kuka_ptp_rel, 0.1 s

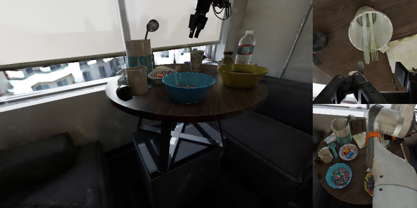R joints -13 24 1 -71 7 109 -22, 736 -132 193, 25 8 -96, -17 99 4, 51. Camera 203 501 202, 73 -49 -47, -58 -82 -6

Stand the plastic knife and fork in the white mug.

PTP_REL {A1 0.01, A2 -0.20, A3 -0.01, A4 -0.28, A5 -0.01, A6 0.13, A7 0.07}
